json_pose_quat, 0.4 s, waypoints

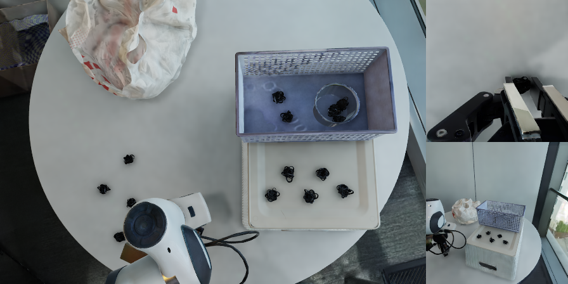R 434 134 16, 0 0 -100, 42 91 -1, 26. Camera 447 -10 933, 19 6 -98, -2 -100 -7
{"arm": {"position": [0.434, 0.134, 0.016], "rotation": [0.002, -0.216, -0.976, 0.002], "gripper": 0.026}}

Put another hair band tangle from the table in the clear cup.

{"arm": {"position": [0.433, 0.132, 0.034], "gripper": 0.000}}
